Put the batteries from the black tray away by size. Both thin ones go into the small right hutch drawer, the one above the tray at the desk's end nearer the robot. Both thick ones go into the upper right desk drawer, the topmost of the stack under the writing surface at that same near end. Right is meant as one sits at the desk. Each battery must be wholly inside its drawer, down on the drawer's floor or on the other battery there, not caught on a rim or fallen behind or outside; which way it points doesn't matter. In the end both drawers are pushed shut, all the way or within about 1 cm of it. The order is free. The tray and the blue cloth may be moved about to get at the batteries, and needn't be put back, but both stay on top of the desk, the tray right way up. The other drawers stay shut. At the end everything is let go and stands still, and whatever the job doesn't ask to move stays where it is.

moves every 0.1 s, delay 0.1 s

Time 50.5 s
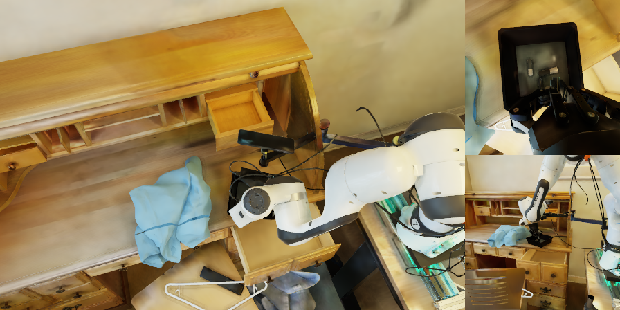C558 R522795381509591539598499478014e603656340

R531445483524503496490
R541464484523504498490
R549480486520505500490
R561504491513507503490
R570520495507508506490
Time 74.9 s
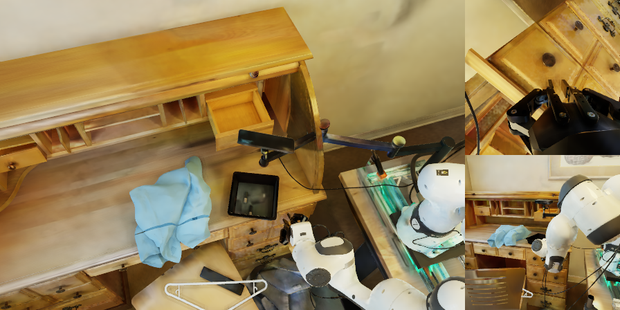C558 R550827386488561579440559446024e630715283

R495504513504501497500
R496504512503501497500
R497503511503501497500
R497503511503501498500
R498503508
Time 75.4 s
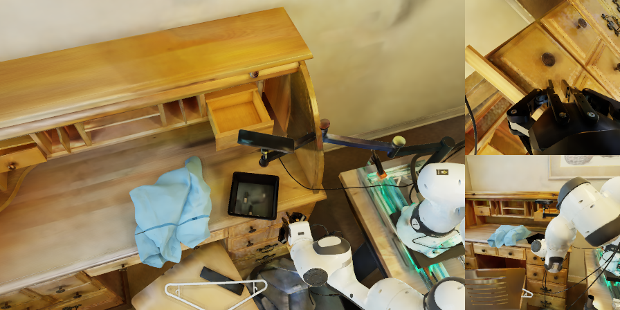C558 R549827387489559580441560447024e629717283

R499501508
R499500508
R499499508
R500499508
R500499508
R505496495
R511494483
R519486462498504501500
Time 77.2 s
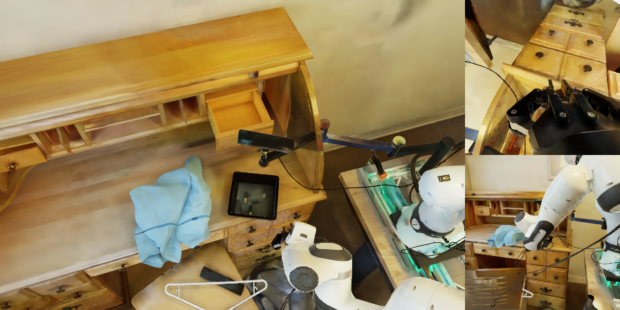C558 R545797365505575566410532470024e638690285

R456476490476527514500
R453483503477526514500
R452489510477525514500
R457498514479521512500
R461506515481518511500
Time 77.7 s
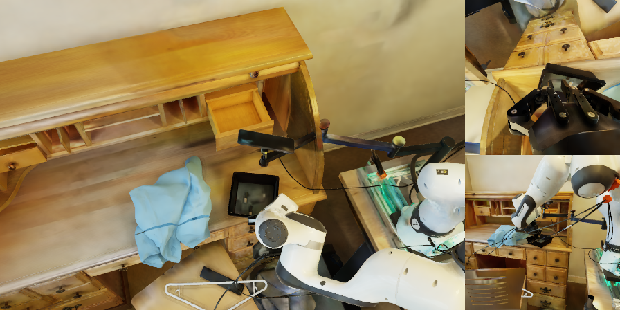C558 R527786373507587548401509497024e622682294

R473514509485513508500
R482521501488508506500
R490521487491504504500
R494517477492501503500
R495512473493499503500
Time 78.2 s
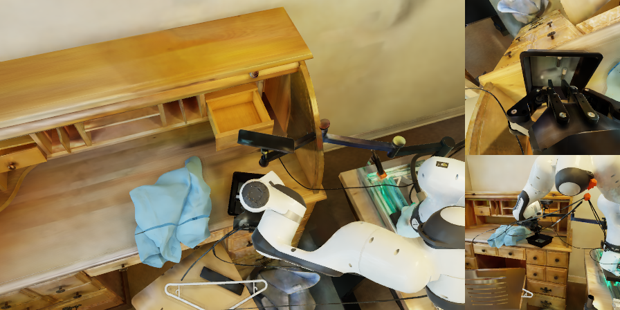C558 R519787386507592540401503512024e609681302

R496510473494499503500
R497509474494499503500
R498509475494499503500
R499507479495499502500
R501504484496499502500
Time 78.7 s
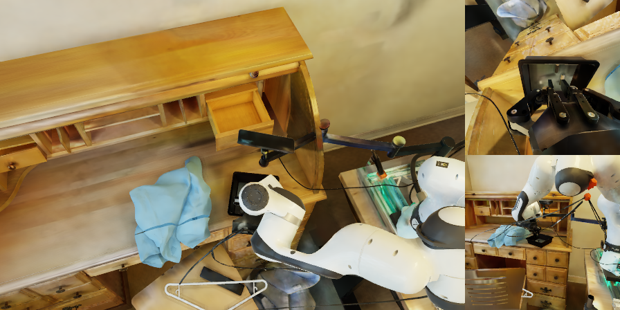C558 R518790382506593537401502511024e608681302

R502501491497500501500
R503499497
R504499501
R503499502
R502500502
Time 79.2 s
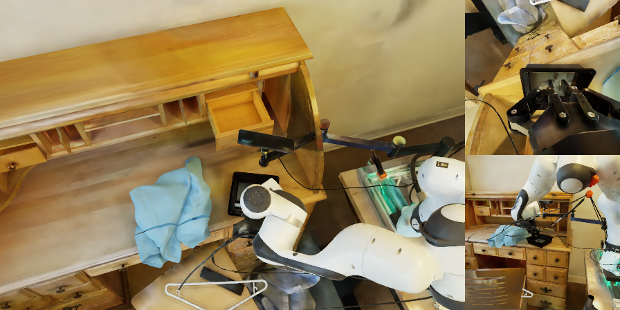C558 R518790378504594534401500511024e609679303

R500500502
R500500502
R499500502
R499500502
R499500502
R499500502
R499500502
R499500502
R499500502
R499500502
R499500502
R499500502
R495511508
R491522513
R491533517
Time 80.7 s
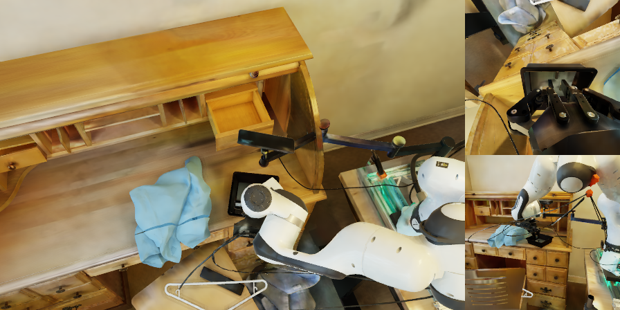C558 R518791379504594534401501511024e609680303

R491538518
R493537516
R494534512
R495529508
R495524505
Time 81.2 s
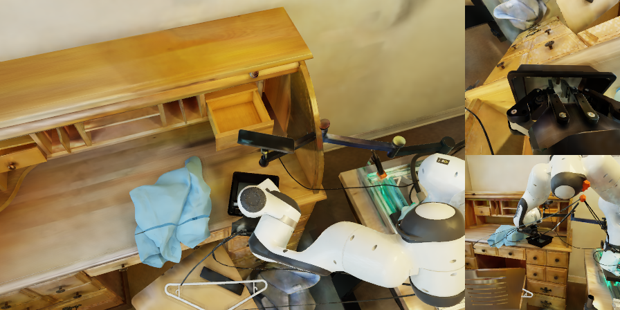C558 R517803385506593536401502511024e602685306

R495516502
R495509500
R497508499
R497508498
R498508498498500501476
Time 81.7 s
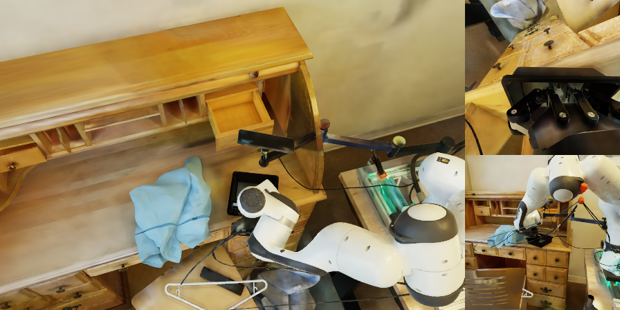C558 R516806387505593536401501510024e600688307

R498508498498500501476
R500508498498500500480
R503508499499501500490
R503508499499501499491
R503508499499501499491
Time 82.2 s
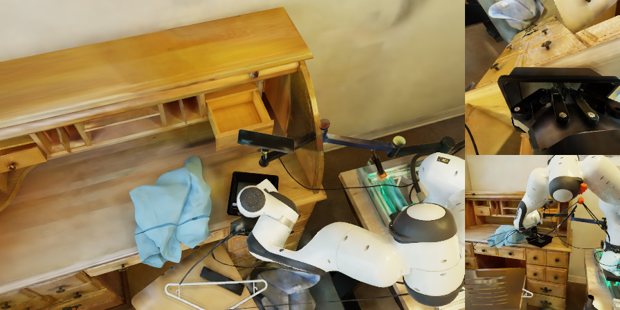C558 R515806387503593535400500510009e600687307

R503508499499501499491
R503508499
R503508499
R503508499
R503508499
R503508499
R503508499
R503508499
R503508499
R503508499
R503508499
R503508499
R503508499
R504502497
R504496496
R505487494
R505478492498502499491
R501455491500503499491
R497434491501505499491
R488420498506507498491
R480415503510510498491
R469423516514512498491
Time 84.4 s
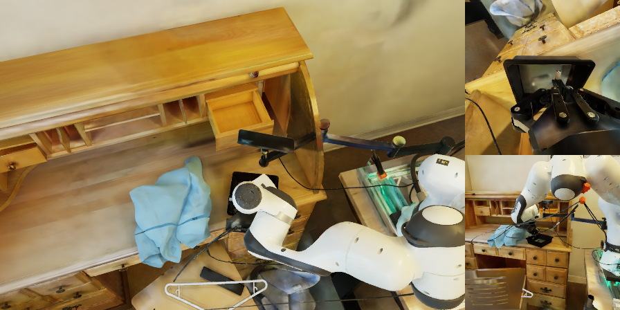C558 R511790386505592539401500512009e602685305

R460432527517514497491
R453441537516515497491
R447447544515515497491
R444447550511514498491
R443443552508514498491
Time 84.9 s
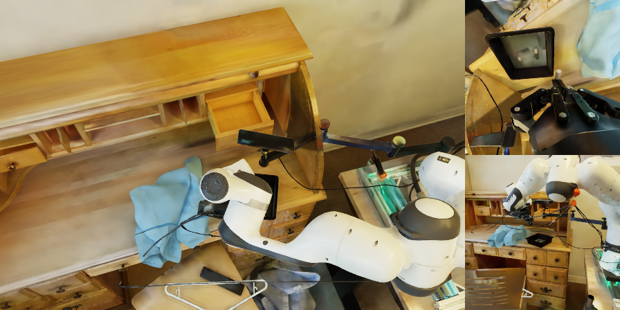C558 R496768395512586550403499524009e595687313

R451432550506514498491
R459423546505514497491
R476421543506513497491
R489423541506513497491
R504443540504513498491
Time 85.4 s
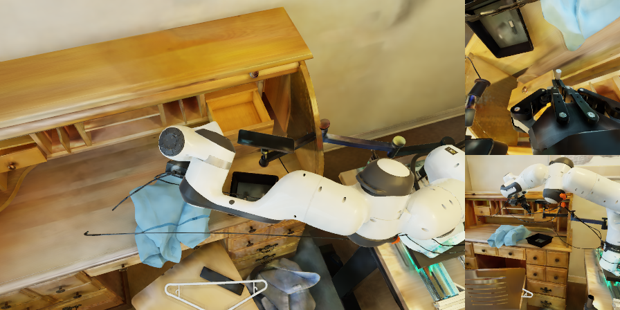C558 R482747415522584550408501538009e580691339

R515461540502513499491
R525487541499512500491
R531506539495512502491
R532516531494510503491
R529521524493508504491
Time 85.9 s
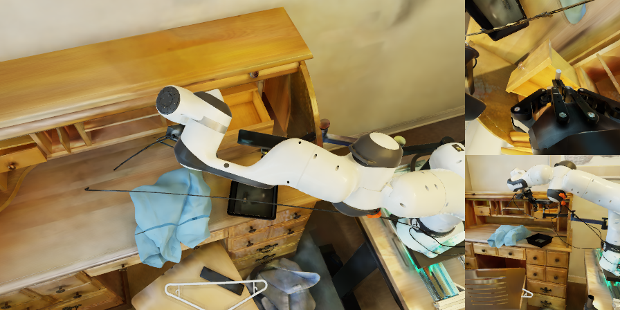C558 R487739434529584546414502550009e577691355

R525520516493506504491
R522518509493505503491
R519517505493504503491
R516516504494503503491
R515517503494503503491
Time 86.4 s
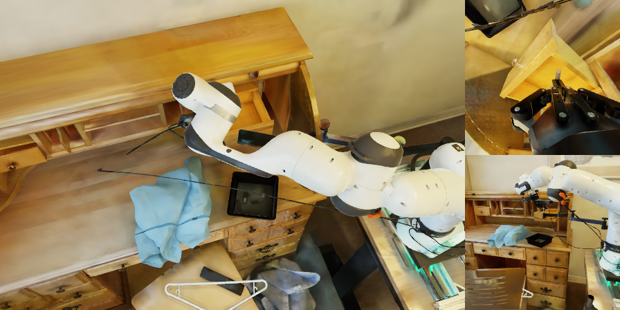C558 R496749445531587540417503556009e577691355

R514517503495502503491
R514518503495502503491
R514518504496502503491
R513518502497503502491
R512517501497502502491
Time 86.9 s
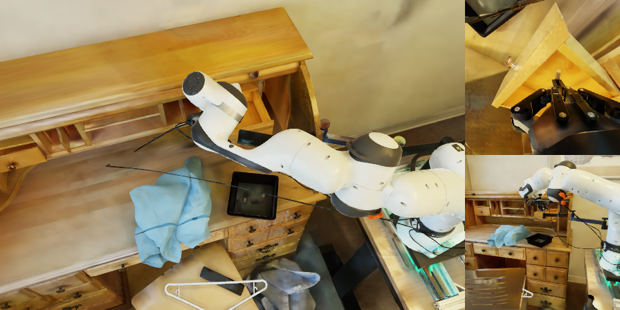C558 R501757450530588536419504558009e577691355

R508510498498502502491
R505504496
R502498495
R500496493
R500495493
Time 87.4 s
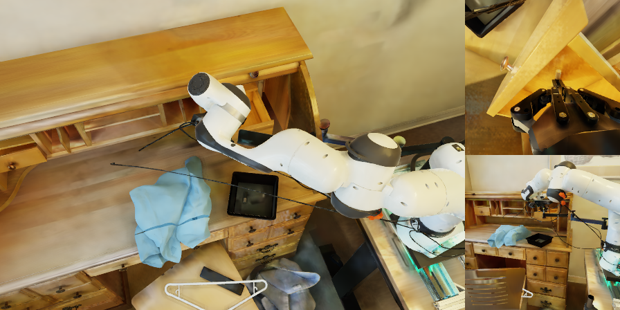C558 R503762452530589534420505559009e577692355

R500495493
R501495494
R502495495
R502495497
R502496499
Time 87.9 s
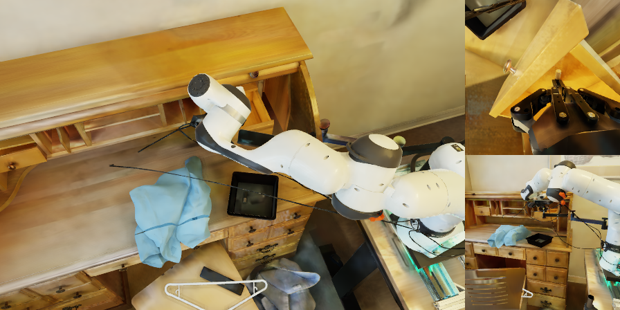C558 R503762450530589534419504559009e577691354

R501497500
hold
hold
hold
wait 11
R499501501500500500514
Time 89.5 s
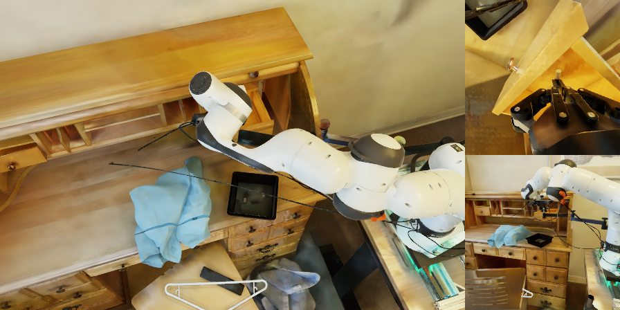C558 R503761450529590533420504560009e577690353

R499501501500500500511
R499501501500500500511
R499501501500500500509
hold
hold
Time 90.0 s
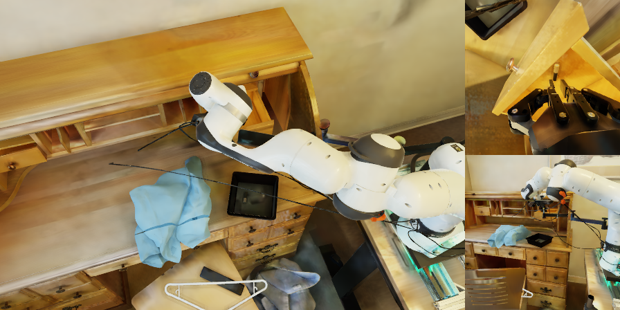C558 R503761450529590533420504560020e577690353

hold
hold
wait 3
R498491497
R496483493500500499500
R493476488
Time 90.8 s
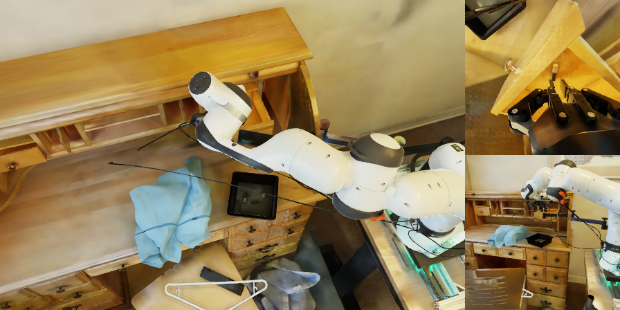C558 R502760450529590534420504559020e577690354

R493471485501501498500
R491469482501501498505
R490469480502500498505
R487469477503499498500
R485469474505499497500
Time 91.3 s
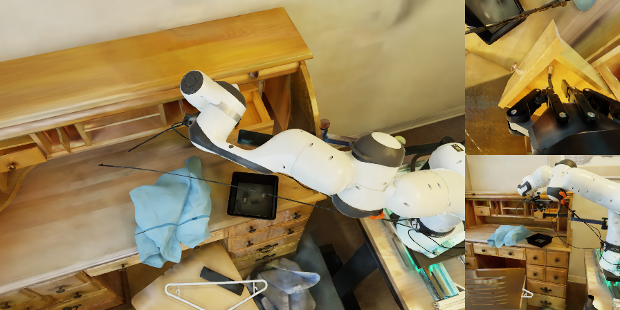C558 R497753444528590535419503558025e577690354

R481471467506498497500
R477472462508497497500
R473479452510495497500
R471487445512493496500
R481504442511492496500
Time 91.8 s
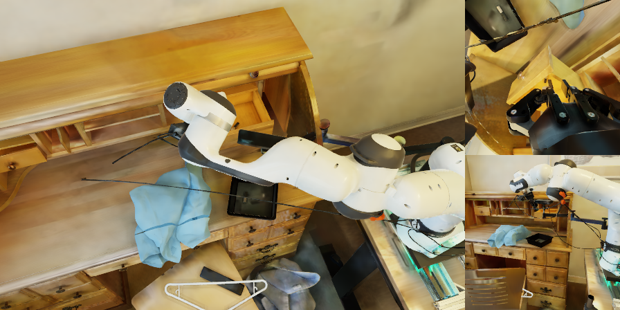C558 R486744430526587541416499554025e577690352

R492517444510490497500
R513529450507489498500
R530536456505488499500
R547539460503488499500
R559541461500487499500
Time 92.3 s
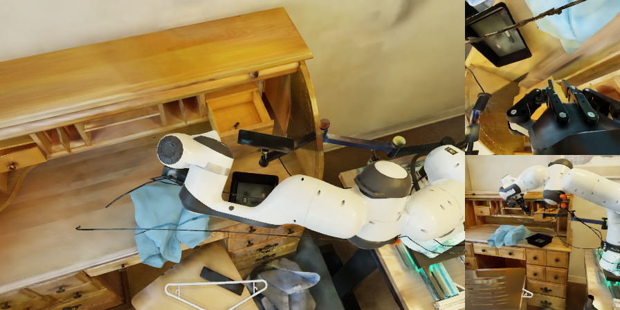C558 R481754408519584551409495542025e581693334

R565542462498486499500
R568544461495485500500
R570547462493485500500
R571551463492484501500
R566553470492485500500
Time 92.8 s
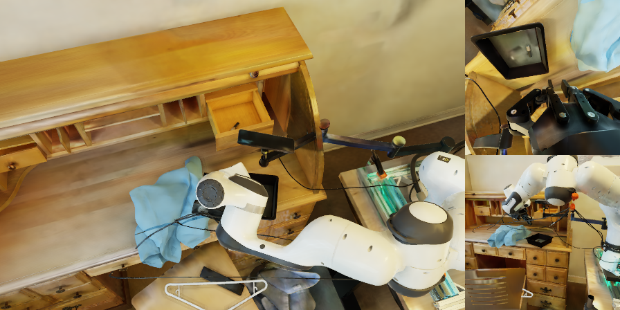C558 R496771394509583555404493526025e596690309

R560554477493486500500
R547546490495490499500
R535537500496493499500
R523521502496495499500
R515509501496496499500
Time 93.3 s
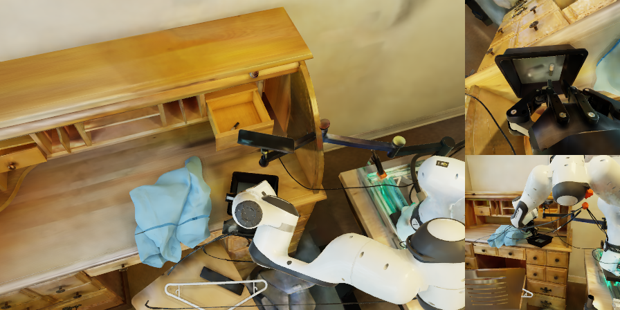C558 R511790389502584554401492515025e606689300

R510502499496497499500
R509500497496497499500
R509500496496497499500
R509500496496497499500
R509500496496498499500
